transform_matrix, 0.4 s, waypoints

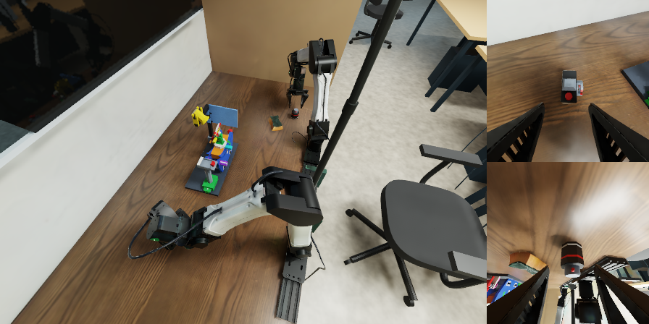R 135 -497 61, -12 45 -88, -97 -26 0, 63. L 436 332 102, 70 -22 -68, -31 -95 -1, 62. Camera 117 508 782, 19 -59 -79, -95 -31 0
right matrix: 0.229 -0.966 -0.120 0.135 -0.853 -0.259 0.454 -0.497 -0.470 -0.002 -0.883 0.061; gripper: 0.063
left matrix: 0.638 -0.314 0.703 0.436 -0.222 -0.949 -0.222 0.332 0.737 -0.014 -0.675 0.102; gripper: 0.062

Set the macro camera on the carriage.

right matrix: 0.209 -0.972 -0.111 0.132 -0.846 -0.237 0.477 -0.495 -0.490 -0.005 -0.872 0.057; gripper: 0.064
left matrix: 0.674 -0.319 0.666 0.435 -0.220 -0.948 -0.231 0.332 0.705 0.009 -0.709 0.078; gripper: 0.063
